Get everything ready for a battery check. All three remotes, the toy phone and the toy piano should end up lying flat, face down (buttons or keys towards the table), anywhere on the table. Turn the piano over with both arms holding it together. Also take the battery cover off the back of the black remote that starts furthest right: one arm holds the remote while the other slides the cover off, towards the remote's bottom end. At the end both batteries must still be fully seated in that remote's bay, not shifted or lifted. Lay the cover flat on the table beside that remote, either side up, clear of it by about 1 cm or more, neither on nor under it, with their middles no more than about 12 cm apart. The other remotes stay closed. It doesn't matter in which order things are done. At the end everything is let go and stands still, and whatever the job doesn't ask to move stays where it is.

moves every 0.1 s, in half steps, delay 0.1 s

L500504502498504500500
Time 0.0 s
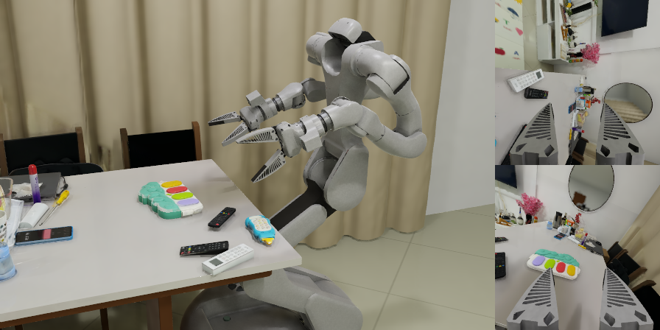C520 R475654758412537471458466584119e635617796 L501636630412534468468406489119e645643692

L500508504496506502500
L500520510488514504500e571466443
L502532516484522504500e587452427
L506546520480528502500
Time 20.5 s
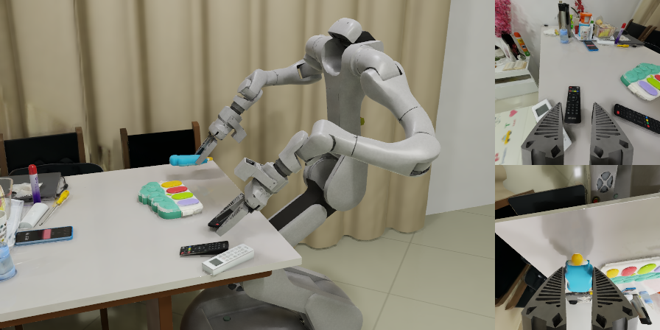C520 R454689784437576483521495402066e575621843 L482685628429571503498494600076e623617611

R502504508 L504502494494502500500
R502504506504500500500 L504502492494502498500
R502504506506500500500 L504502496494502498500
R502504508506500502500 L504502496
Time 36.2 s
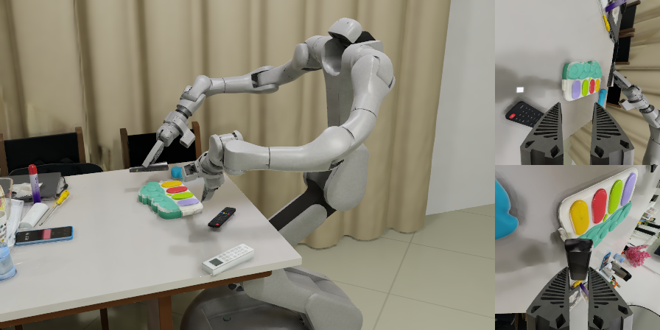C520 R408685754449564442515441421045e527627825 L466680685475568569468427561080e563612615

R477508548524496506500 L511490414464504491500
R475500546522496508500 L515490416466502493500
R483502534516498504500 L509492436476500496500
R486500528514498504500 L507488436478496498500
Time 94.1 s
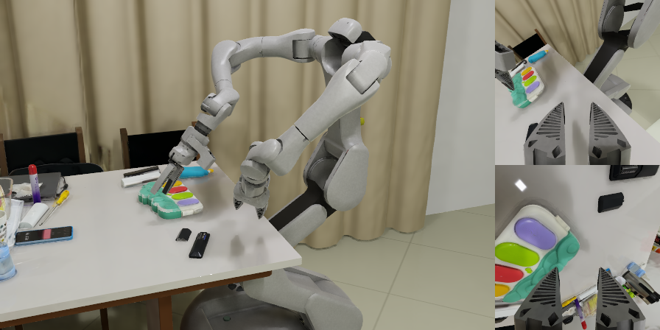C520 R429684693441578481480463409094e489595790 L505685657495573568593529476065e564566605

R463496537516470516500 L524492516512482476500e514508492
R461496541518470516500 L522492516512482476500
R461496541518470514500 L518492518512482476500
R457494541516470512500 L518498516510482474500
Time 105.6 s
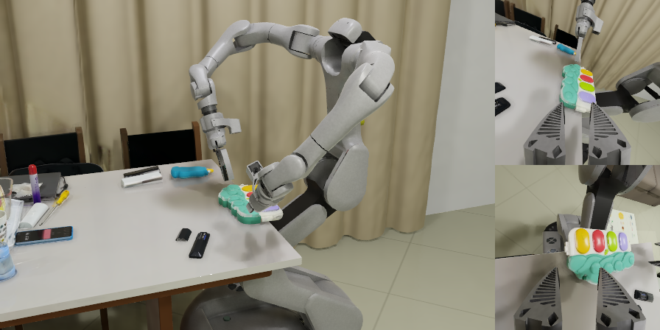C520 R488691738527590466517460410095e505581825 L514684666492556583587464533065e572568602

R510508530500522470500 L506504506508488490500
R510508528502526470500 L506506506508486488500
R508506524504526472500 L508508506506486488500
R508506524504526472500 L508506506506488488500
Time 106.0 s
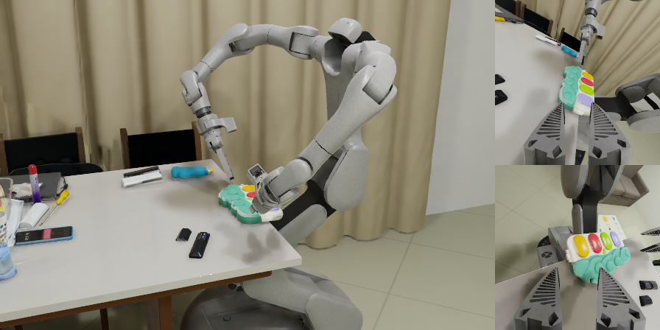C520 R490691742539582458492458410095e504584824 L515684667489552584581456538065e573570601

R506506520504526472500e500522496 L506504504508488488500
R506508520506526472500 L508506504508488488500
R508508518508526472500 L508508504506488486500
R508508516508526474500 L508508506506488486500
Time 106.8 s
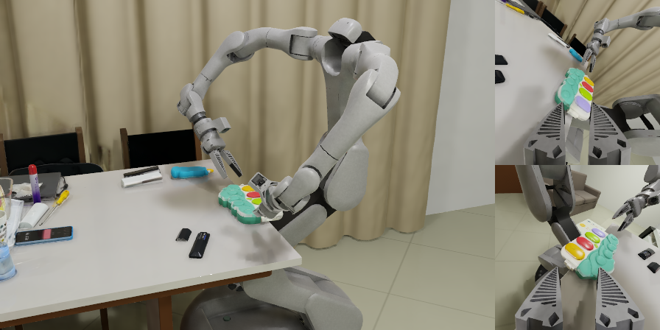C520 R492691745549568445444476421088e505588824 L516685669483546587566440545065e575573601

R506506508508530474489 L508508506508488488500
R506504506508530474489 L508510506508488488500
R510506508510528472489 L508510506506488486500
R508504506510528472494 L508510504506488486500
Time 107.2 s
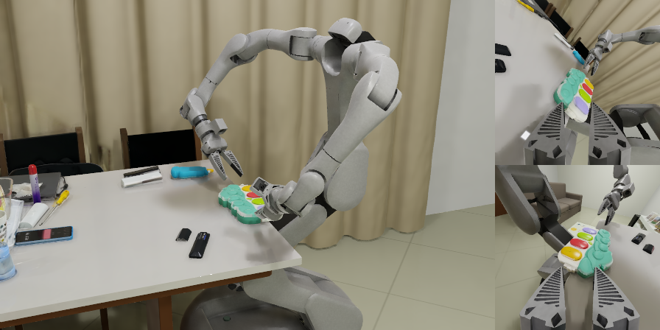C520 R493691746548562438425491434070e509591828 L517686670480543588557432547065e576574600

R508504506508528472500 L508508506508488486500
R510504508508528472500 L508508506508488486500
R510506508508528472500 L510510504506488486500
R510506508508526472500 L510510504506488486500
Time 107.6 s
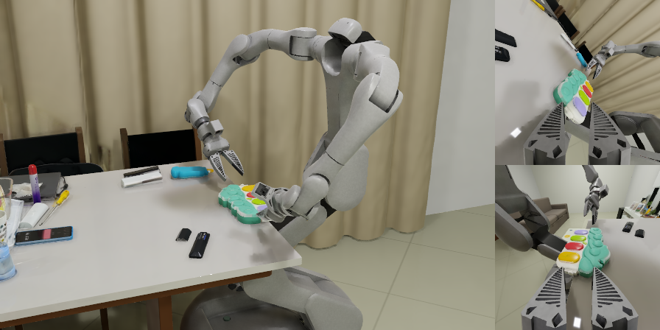C520 R493691746546556431413510451066e511591830 L517687671476541588547425547065e577575600

R512504508506526472500 L510508506508488488500
R514506508506526470500 L510510506508488488500
R516506508506526470500 L512512506506488486500
R518506508506526468500 L512510506506488486500
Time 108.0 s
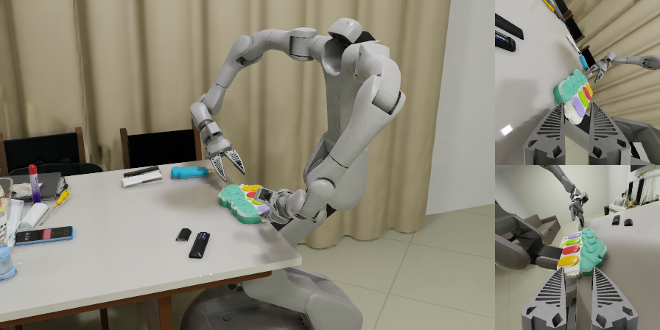C520 R494692746542550424410529469066e514591832 L518688672472538588536419546065e578577600

R518506508506526468500e512498510 L510508504508488486500
R518506508506524468500e512498508 L510508504508488486500
R512502504504524470500 L514510504508488486500
R514502506504524470500 L514510504506488488500
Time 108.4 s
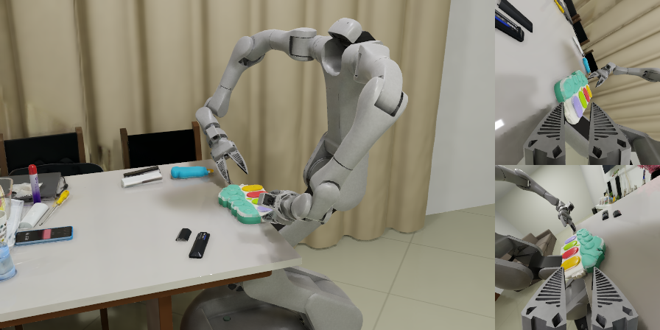C520 R497692747538544418414549487066e517592834 L520689673468536588525414544065e580578599

R522506510504524468500 L514510506506488488500
R520506508502524468500 L514508506508488488500
R522508508501524466500 L516510504508488486500
R524508510501522466500 L516512504508488486500
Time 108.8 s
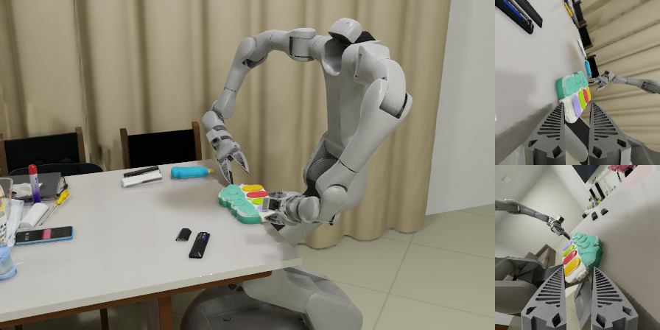C520 R499693747531538413426567502066e520592836 L522690674464534587515410542065e582579599

R524508510501522466500 L516510506508488486500
R524508508499522466500 L520510506508488488500
R526508508499522466500 L520508504508488488500
R528508510499522466500 L520510504508488486500
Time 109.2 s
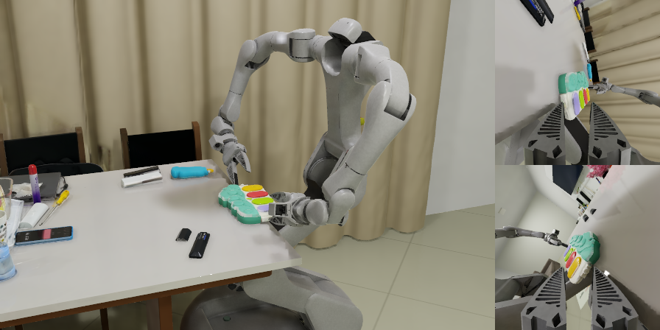C520 R502693748525531408444582513066e523594838 L524691674459532585504407537065e585581599

R528508510499522466500 L522510504508488486500
R528508510497522466500 L524510504508488488500
R528508510497522466500 L526510502508488488500
R530510510497520466500e524512510 L526510502508488488500
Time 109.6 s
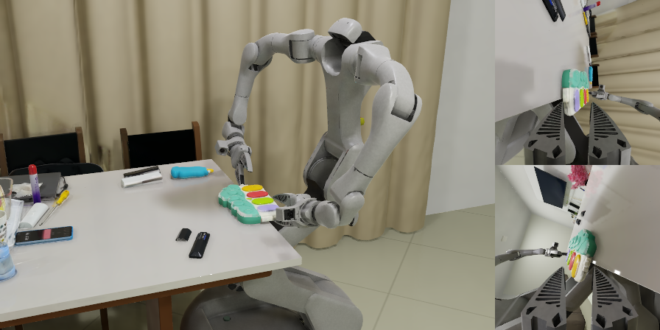C520 R505695749516525405467592519066e526595839 L528692675455531584494405532065e589582598

R522506508498514478500e520510508 L520506502504492492500e528506500
R520506508498512482500 L516506502502494494500e524504500
R514504506498510482500 L512504502502496496500
R518504506500510482500 L514506502502496496500
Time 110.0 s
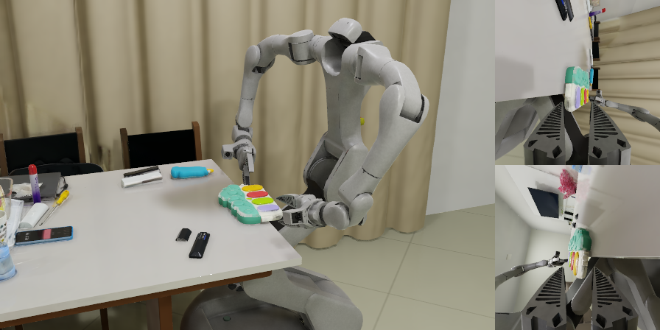C520 R508696750509522403484597520066e529597840 L530693674452531582488405529065e593583598

R516504506500508486500 L514506502504496496500
R510504504500506490500 L510504502
R510504504498506490500 L508504500
R512502504498508488500 L506502500500498498500
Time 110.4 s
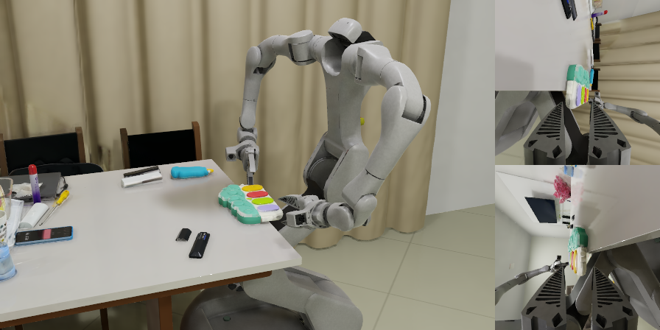C520 R510696751506521402494598520066e530598840 L532693675451530582486405526065e594584598

R512504506498506488500 L506502500
R508502504500502494500 L506502500
R506502502 L504504502
L506504502
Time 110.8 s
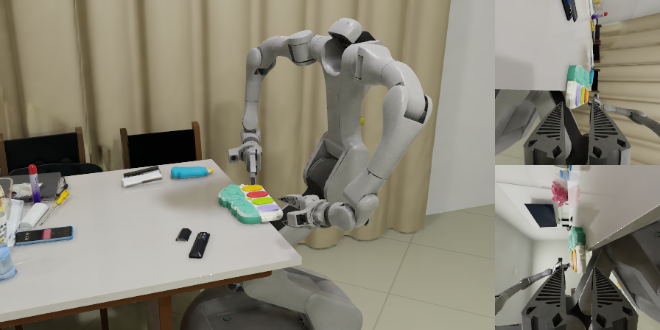C520 R511697751504520402500598520066e530598840 L533693674450530581485405526065e595584598

L506504502
L504504502
L504502502
L504502502
hold
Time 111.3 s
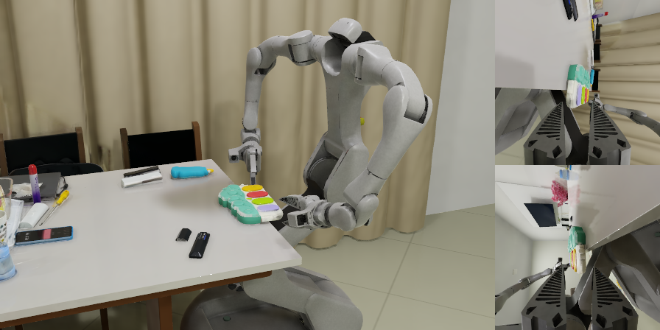C520 R511697751504520402500598520066e530598841 L533694674450530581485405526065e595584598

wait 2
R500502498 L500502500502500500500
R500502498498500500500 L500504502
R500504496 L494506500504498502500
R498504494 L494506500504498504500
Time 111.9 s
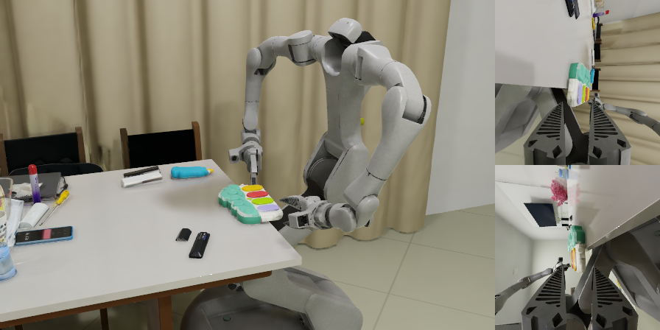C520 R512697751504520402500598520066e530598840 L534694675450530582485404525065e593585598

R496502492 L498510502504500504500
R496502492496502502500 L498508502506500504500
R496504490 L498510502506500502500
R500504492 L498512504504500502500
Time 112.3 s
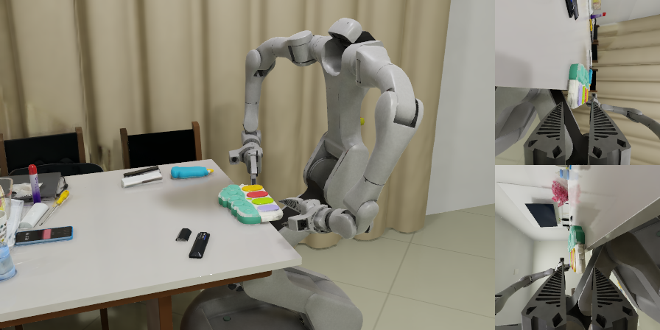C520 R512698750504518402500598519066e529600840 L533696675450526582487403522065e589588599

R496502492 L496510504504500504500
R494502490 L496508504506500504500
R496504488 L498510504
R498504488 L498512504504500502500
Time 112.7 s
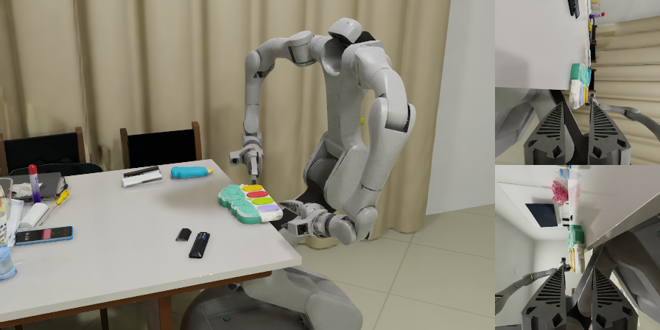C520 R512699749504518402500598518066e528601839 L533698676449522583489403519065e584593600

R498504486498500500500 L492508506504500504500
R496502484 L492510510504500504500
R498504478 L490510516506500502500
R496504474 L488512520506500502500
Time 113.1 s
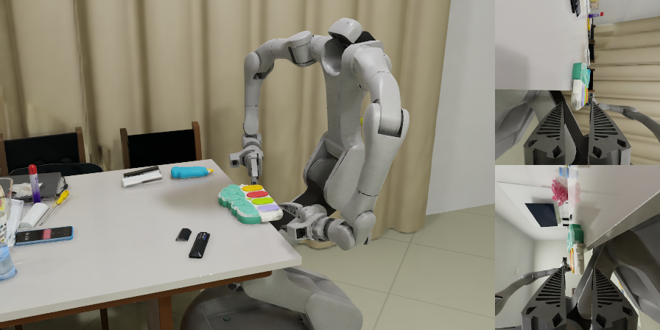C520 R512699747504518402500598518066e527602838 L532700677449519584490402517065e581597602

R498504468 L484512524e492526508
R497504466e502512498 L482510528e498522506
R498502468e504514498 L490512530
R508506478 L490506528
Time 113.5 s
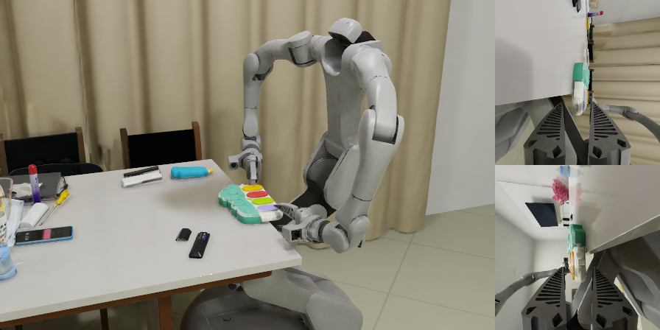C520 R511700740504517402499598517066e526603837 L529702682449518584491402515065e579601603

R506504480 L482502524
R500502484 L486500516
R496500486 L488500512
R496500486 L488500510e506510502
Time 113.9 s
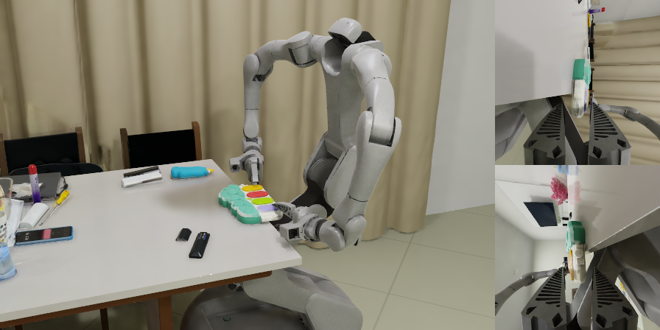C520 R513701738504518402500598518066e526604837 L527703686449518584491402515065e578602604

R496500486 L488500512e508510502
R496500486 L500504510
R496500488 L500504510
R496500488 L494502510
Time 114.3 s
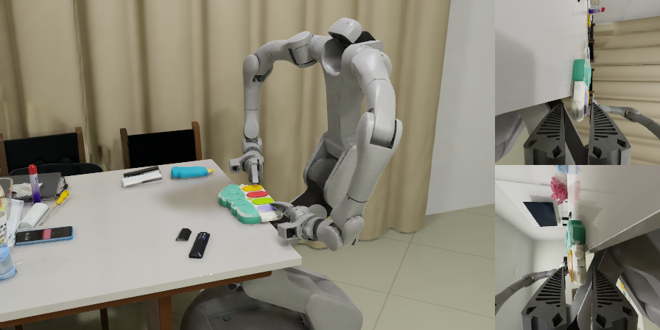C520 R513701736504518402500598518066e526604837 L526703687449518584491402515065e578603604

R496500488 L492500510
R496500490498502500495 L492498506502498502495
R496500494498502500495 L492498504502498502495
R498498496498500502492 L494498502502500502492
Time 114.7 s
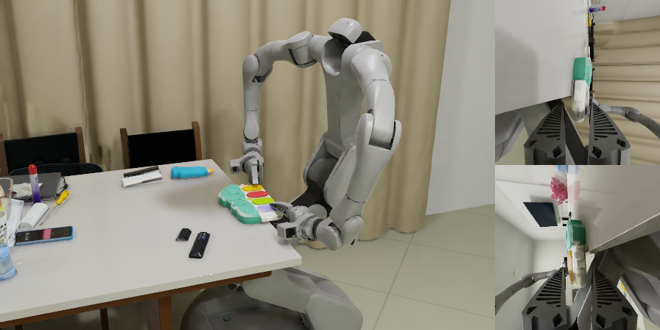C520 R513702735504518402501598518063e525605836 L526704689449517584491402515062e578604604

R494498498498500502492 L494496500500500502492
R494498498498500502492 L494496500500498500492
R496498496500500500492 L494498500500498500492
R498498498500500500492 L496500496500500500492
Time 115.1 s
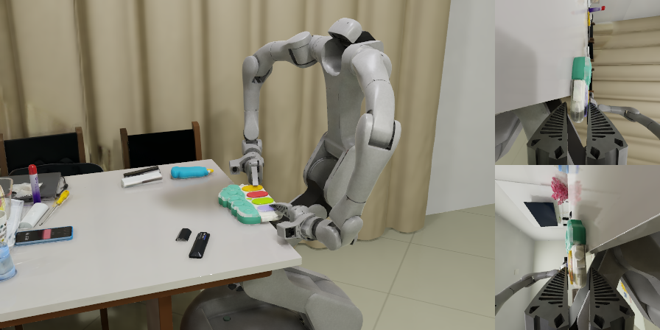C520 R513702734504517402500599517051e525605836 L525703689449517584491401514049e578604605

R498498498500500500492 L498500498500500500492
R498500500500500500492 L498498500500500500492
R498500500500500500492 L500500500500500500492
R500498498500500500492 L500502500500500500492
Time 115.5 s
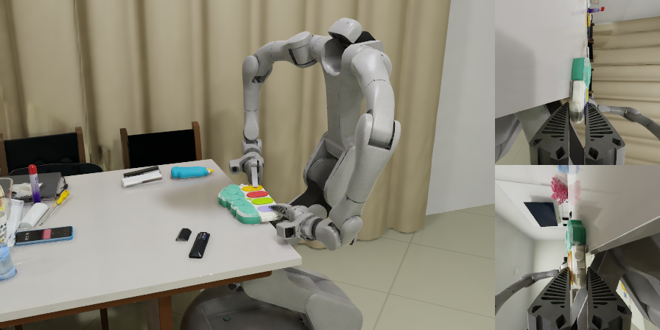C520 R512702734504517402500598517039e525605836 L525703689449516584492401514039e578604605

R500498498500500500492 L500502500500500500495
R500498498500500500495 L502502500500500500495
R500500500500500500495 L502502500500500500506
R500500500500500500506
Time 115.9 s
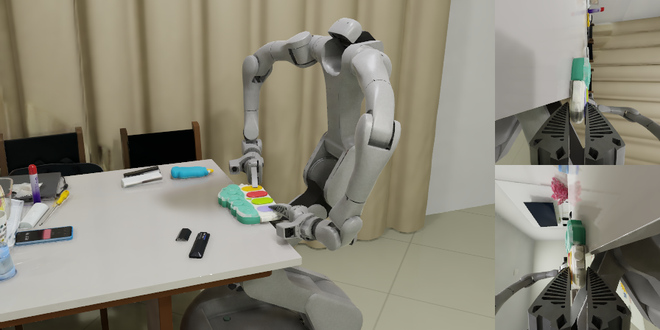C520 R512702734504517402500598517038e525605836 L524703689448516584492401514039e578604605

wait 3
R500492500 L502494500
R500482500500500504500 L502486500498500502500
R500478500498500508500 L502480500496502506500
R500476500498498510500 L502478502494504510500
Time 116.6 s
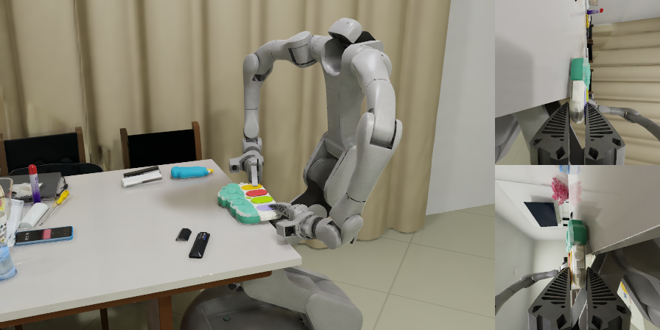C520 R512700734503517402499598517038e526603837 L524701689448516584493401515039e579602604

R498476500500498514500 L500476502492504512500
R496476500500498518500 L500476502490504514500
R492476498498498524500 L498474500488504518500
R492476498498496526500 L496474500486504522506
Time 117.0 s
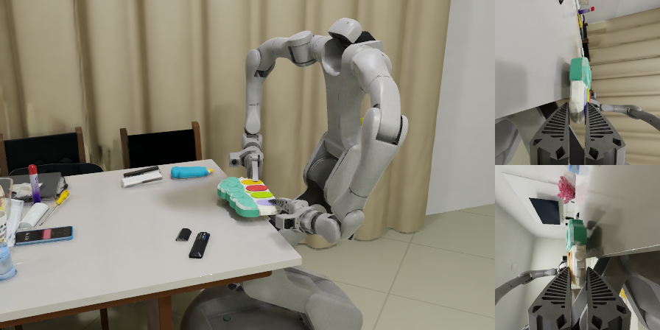C520 R512695734503517402488598517038e529600840 L523697688448517584502402521041e582599602

R490476498500496530500 L494474500484504526500
R488476496501496534500 L492472500482504528500
R484478496499496536500e506486506 L488472498482504530506
R482480496499496538506e500488502 L486474498480506532500
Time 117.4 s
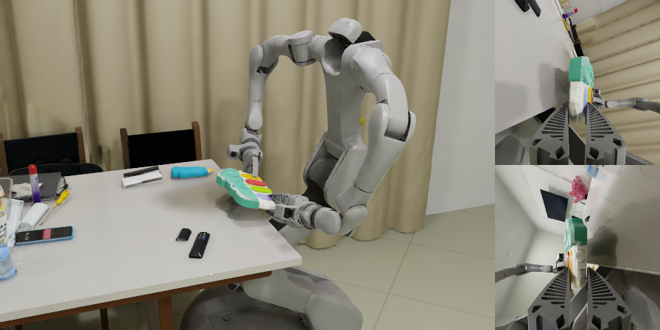C520 R510690733503517402468593516039e533598842 L522693688447517583519407532043e586596600

R478480492501496540500 L484478498480506532500
R476482492501496540500 L482476498480506532506
R478484492499496540506 L482478500481506534500
R476488492499496540500 L480480498479506534500
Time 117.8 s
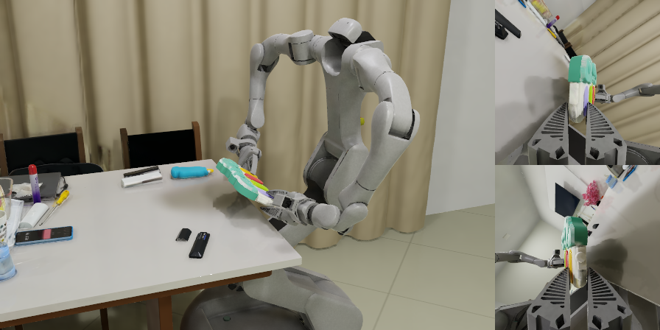C520 R506687732501518402443581514041e533596842 L518689686446518582540419543045e588595600

R476494490501496540500 L480486500479506534506e482502502
R476496490501496540506 L480490500479506534500e476506504
R474498492501496540500 L476488500479508536500
R476500492501494540500e470508484 L478490502479510534506
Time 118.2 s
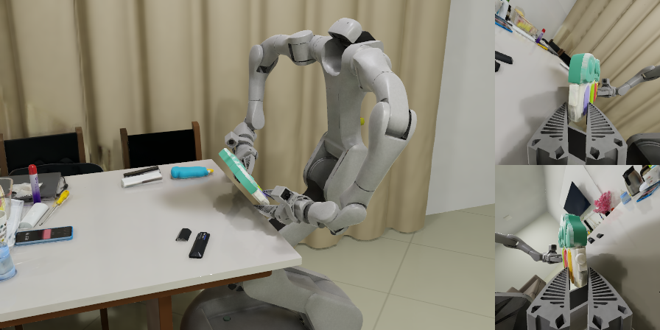C520 R501686731499518402423562512043e532597841 L513688684444518581558439554047e586595600

R474502490501494540500e466510483 L478494502478510532500
R470498486501494542506 L476494500479508534500
R470500488501494542500 L476492502481508534500
R472500490501494542500 L480492504481510534500
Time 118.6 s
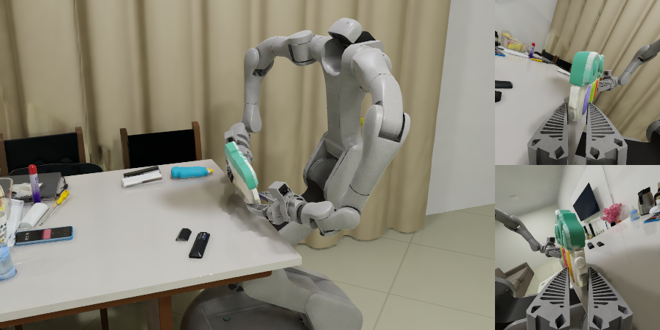C520 R496686729498518402408538509044e527599839 L508687682443518580571463560048e582597602

R472500488501494540500 L480494504478512532500
R470500488501494540500 L478492504478512532500
R468500488501494540500 L478492504481510534500
R468500488501492540500 L480492506481510534500
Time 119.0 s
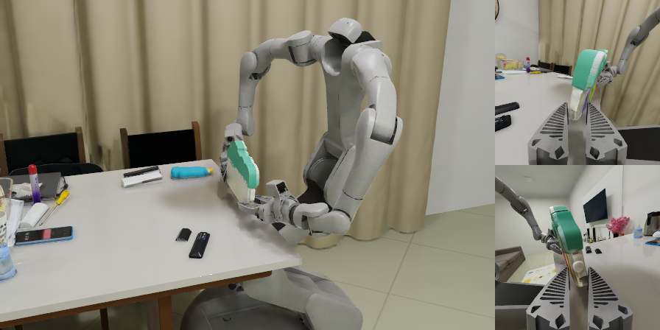C520 R490686727498519402401510504044e523603835 L502687680442518580580490560047e578600603

R468500490501492538500 L482494506480512532500
R468498488499494538500e506532492 L480492506480512530500
R470498490499494538500e512536494 L478494504480512530506e496512506
R480512500503496534500 L482494508478512532500e500514504
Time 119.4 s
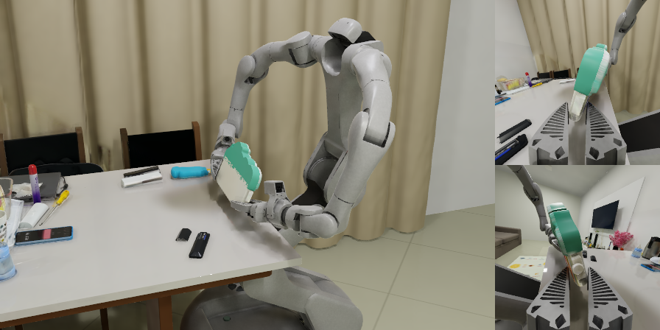C520 R482685724498518402402481499044e521608832 L495686678442518580582518555044e574602605

R480510498503494534500 L488502504480510528500
R474502492501494536500 L482502498480508528506
R472502492499494536500 L476498496480508530500
R476504492501494534500 L478500496480508530506
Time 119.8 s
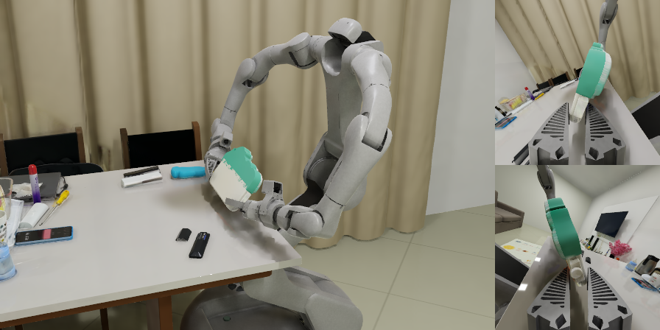C520 R477686723497519402411456494042e521613829 L491686678444518581578543545041e573604606

R478506492500494532506e508532486 L478500496482508528500
R478508494501496534500e508534486 L478502498482508528500
R484518500500496532500 L482504502480508528506e502514506
R482516498500496532500 L482506500480508526500e504512504
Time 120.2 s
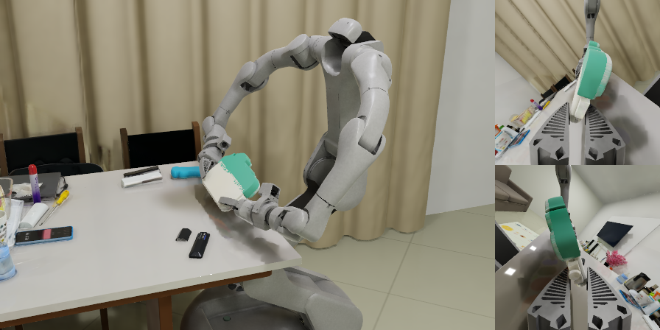C520 R471686721497518402426434490040e520618826 L485686676444518581568565533039e571606608

R480510492500494532506 L484512496480506526500
R482512492500496532500 L486514496480506526500
R478508492500496532500 L484512496480506526506
R482508494502496532500 L482510496478506526500
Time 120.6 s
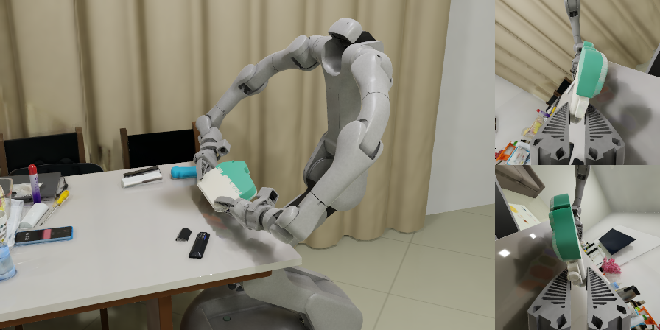C520 R466688720497519402444418486038e519622822 L482687675444518581555581520038e571608609

R480506494502494532506 L482508496478506528500
R482504494502494532500 L484508498478508528500
R484506494503494534500 L484508498478508526506
R486506496503494534506 L482504498478506526500
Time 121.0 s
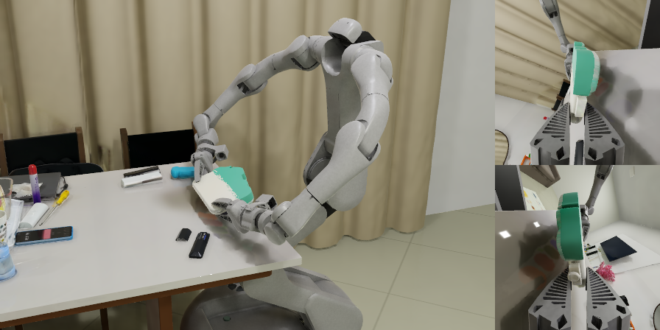C520 R463690719497521402466408481035e518622821 L479690674444520581539592504035e570607609

R488506496503494534500 L486502500476508528500
R490504496503494534500 L490504498476508528506
R492504498502494532500 L494506500476508526500
R498508500504492532500 L496506500476508524506
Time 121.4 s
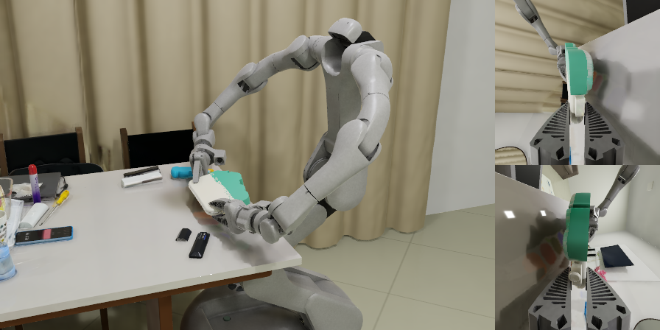C520 R459691718496522403490403478036e519621822 L476690673444521580520597488037e571606608

R502510500506492530500 L500510502476510524500
R502510500504492530500 L496506500478508524500
R506518502514496512523e512496514 L498506502482504504522
R508522504522500496523e508488518 L500508502484500486521
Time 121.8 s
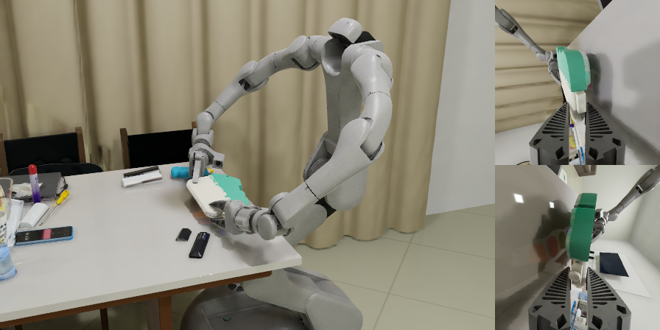C520 R457691717495525403511404475041e520619825 L476693673444526579506596472042e573605606

R516522506524502486515 L500504500486498480515
R510518506524502486500 L500506496486496478500
R500502508514502492500 L502502492492498486500
R498496512 L502496488
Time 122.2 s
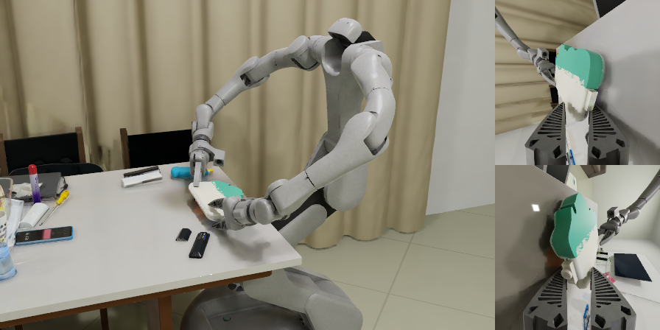C520 R459696718496540409504409460059e520617827 L476695673448541575519591464060e576600604

R492498526 L508498474
R489498536 L511500462
R483498548 L517502448
R481500556 L521502442e514500496
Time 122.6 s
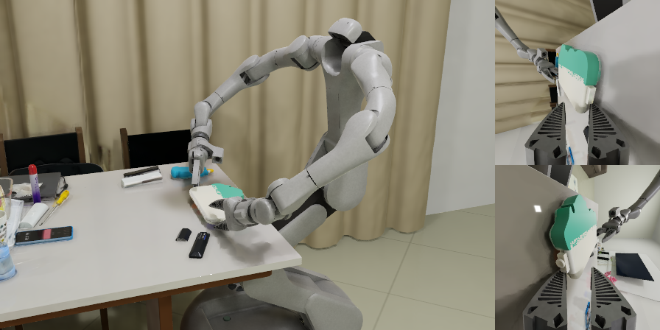C520 R457695724496541409504409459060e520615828 L477694668448541575519591464060e576598603

R483490556 L521494442e518494494
R487484552 L525490448
R493466536 L517468464
R496452522 L506448478
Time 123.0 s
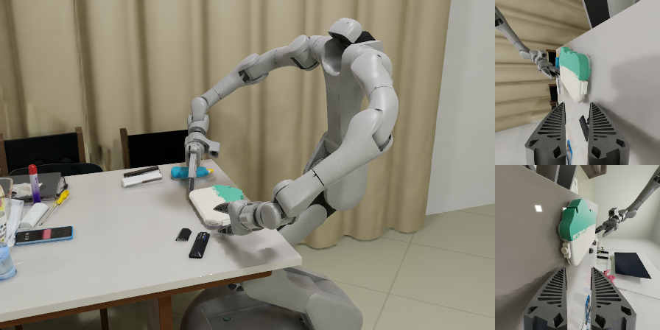C520 R453692733496541409504409459060e519614828 L481692658448541575519591463060e579596602

R500440510e510480520 L500438490
R500438506e510482520 L500438492
R514462508 L500444494
R512468508 L502452496
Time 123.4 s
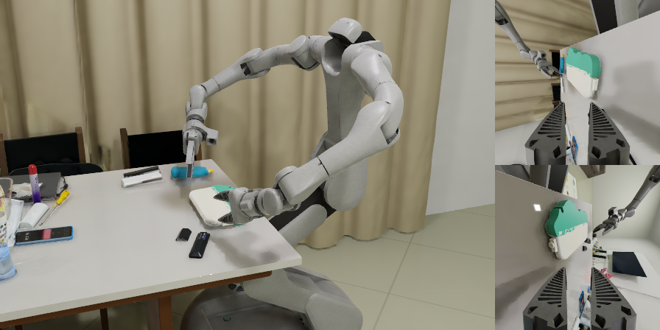C520 R452680734496541409504409459060e520610832 L481681657448541575519591463060e584590600

R506474506 L502468496
R502480504 L500480496
R502490502 L500492498
R502496500 L500496498
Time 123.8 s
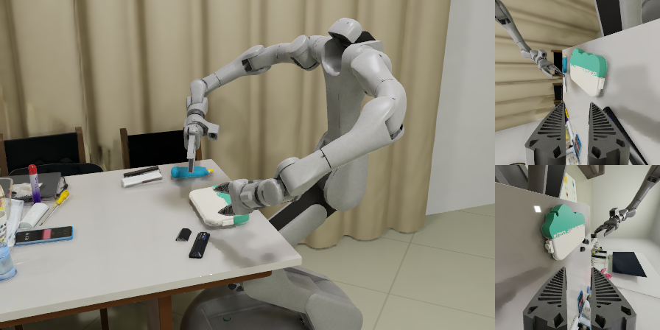C520 R453676735496541409504409459060e521607834 L482675656448541575519591463060e586587599

hold
hold
hold
hold
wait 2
